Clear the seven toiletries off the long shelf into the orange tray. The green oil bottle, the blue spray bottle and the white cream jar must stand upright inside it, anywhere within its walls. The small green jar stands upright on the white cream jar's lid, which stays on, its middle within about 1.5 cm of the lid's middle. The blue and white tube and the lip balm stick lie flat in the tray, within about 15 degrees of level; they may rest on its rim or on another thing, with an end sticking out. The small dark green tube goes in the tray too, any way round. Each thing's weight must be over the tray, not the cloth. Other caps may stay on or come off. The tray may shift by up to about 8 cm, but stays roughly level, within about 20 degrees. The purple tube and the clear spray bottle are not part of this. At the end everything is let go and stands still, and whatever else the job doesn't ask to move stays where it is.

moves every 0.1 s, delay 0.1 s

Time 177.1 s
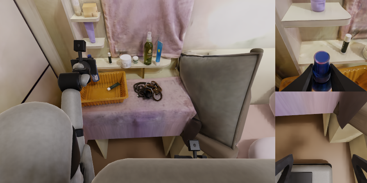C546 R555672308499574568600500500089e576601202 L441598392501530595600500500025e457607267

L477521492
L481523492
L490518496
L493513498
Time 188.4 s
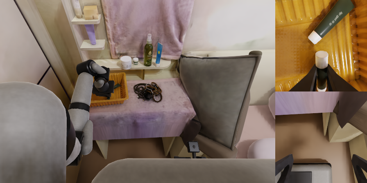C546 R557671308500574567600500500089e577598204 L462637374511595529599489499014e456590286

L501501500494500500490
L501503500493500500490
L501502500493500500490
L501503500493500499490
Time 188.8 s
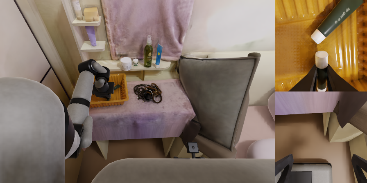C546 R554676303501574567600500499089e573602199 L459643370510597521600490498014e453590287

L502502500495500499490
hold
L503500500
L503500500
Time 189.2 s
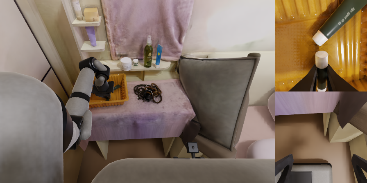C546 R554677303501574567600500499089e573602200 L459644370510598515600490499014e453586290

L503500499
L503500500
L502500500
L502500500
L502500499
hold
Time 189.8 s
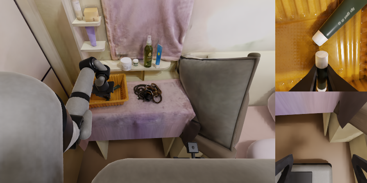C546 R554677303501574567600500499089e573602200 L459644370510598515600490499014e453586290

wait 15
L500499500500500500514
L500499500500500500514
L500499499500500500512
L497497501
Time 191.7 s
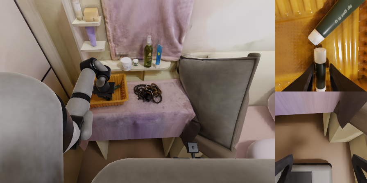C546 R554677303501574567600500499089e573602200 L460645370511598515599489499025e453586290

L497497501
L497497501
L498497501
L501487502509501500500
L504478503516501500500
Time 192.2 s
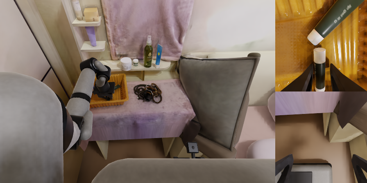C546 R554677303501574567600500499089e573602200 L461644370511598517599489498026e453588289

Re499492503 L511472503519501500500e506521470
R501496500 L516469505519500500500
R500496501 L526467511520501498500
L531470513520501499500
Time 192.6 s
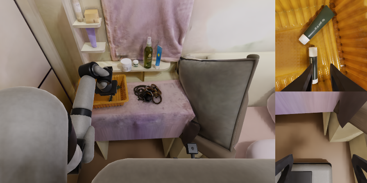C546 R557673305501574567600500498089e574597201 L469630374513590541599489493026e457593280

L532474513519501500500
L531479511518501499500
L520485508513500499500e517509488
L520485509513500500500e520508489
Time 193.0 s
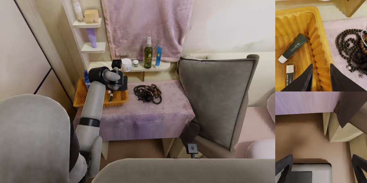C546 R557673305501574567600500498089e574597201 L481621378516576563599490488026e461598274

L528483511515501499500
L526485509513501499500
L522486509513500499508e516504490
L526484512516500500508e520505488
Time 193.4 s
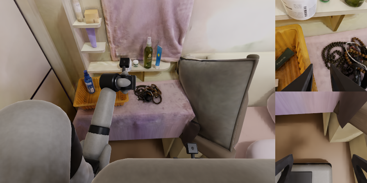C546 R557673305501574567600500498089e574597201 L490616382516564575599492486027e466601270

L529486508513502498505
L524487509513501498506
L524486513516500500506
L525491509512501500500e522501493
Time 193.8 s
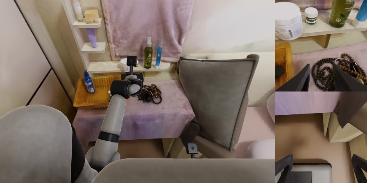C546 R557673305501574567600500498089e574597201 L501611386518546587598493483036e472603266

L523494509511500500500e527501492
L528489513515501498500
L527490509512502499500
L521491510512501500500e519496500
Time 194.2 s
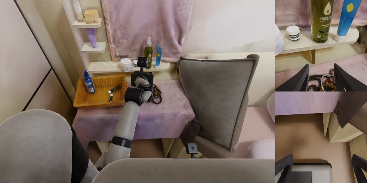C546 R557673305501574567600500498089e574597201 L512608389520530593598495480038e479604264

L521490513513500500500e523495501
L524492512511501498500
L515492508507501499500
L509491509507500500500
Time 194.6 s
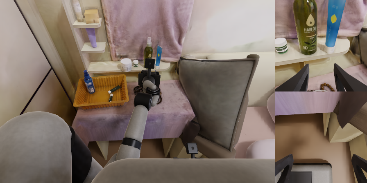C546 R557673305501574567600500498089e574597201 L520607393521515597598497479038e486604265

L508489512508500501500e515493506
L508490512507500501500e517492506
L506491510506500499500
L507495507505501499500
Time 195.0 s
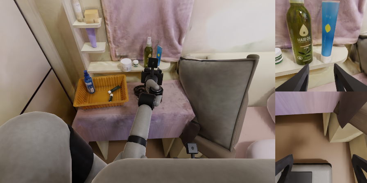C546 R557673305501574567600500498089e574597201 L524605396521506598598499479038e490602267

L504495508504501501500
L504491509505500501500
L505489509506500500500e512492506
L504492507504500500500e513493503
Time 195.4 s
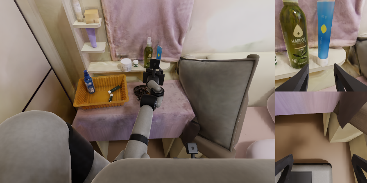C546 R557673305501574567600500498089e574597201 L526605398522501598598500478038e491601269

L502493503
L501496501
L500497501
L500496502
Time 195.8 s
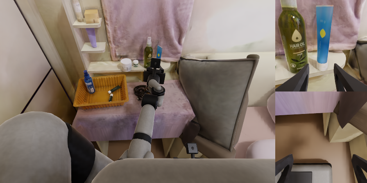C546 R557673305501574567600500498089e574597201 L526604399521499598598499478038e494600269

L500495502
L500496501
L500497501
L500497501
L500498500
L500498500
L500498500
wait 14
L505493512
L509487525
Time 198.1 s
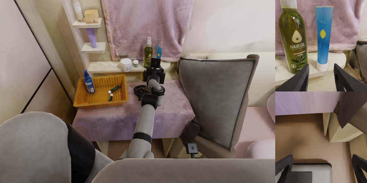C546 R557673305501574567600500498089e574597201 L527604400522499598598500478038e494599271

L510483533501500499506
L509482533502500499506
L506490520
L505496512
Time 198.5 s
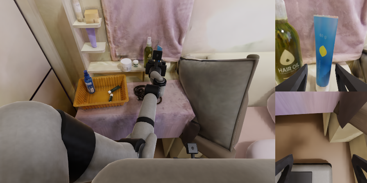C546 R557673305501574567600500498089e574597201 L529601412522499598598500478042e497592282

L504502511
L502504507499500500460
L502496503500500500460
L502494501500500499473
